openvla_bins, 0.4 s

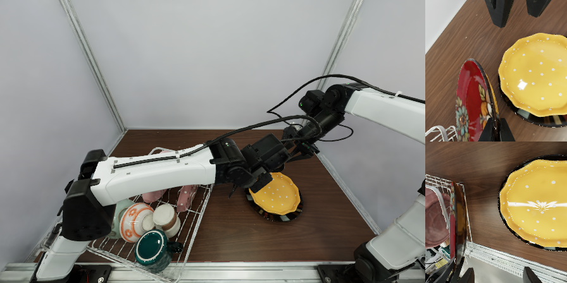R 242 48 530, -54 67 51, 83 53 17, 43. L 136 93 503, 37 13 92, 59 73 -34, 6. Camera 582, 0 -77 -63

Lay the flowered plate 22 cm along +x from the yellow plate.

123 124 124 126 129 126 122 136 147 127 135 129 138 0
